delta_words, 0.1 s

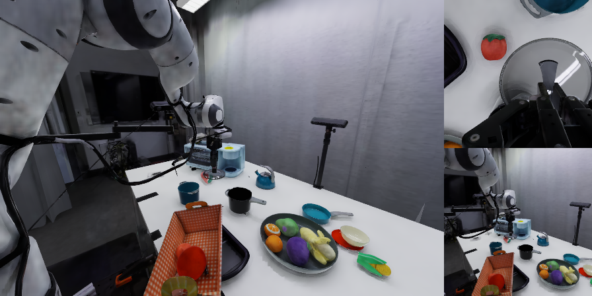R -45 305 731, -3 100 -1, 5 1 100, 12. Camera 497, -1 26 97, 100 3 0

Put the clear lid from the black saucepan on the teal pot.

R left 39 up 11 away 12 tipaway 1 cw 2 tipright 1 close 11
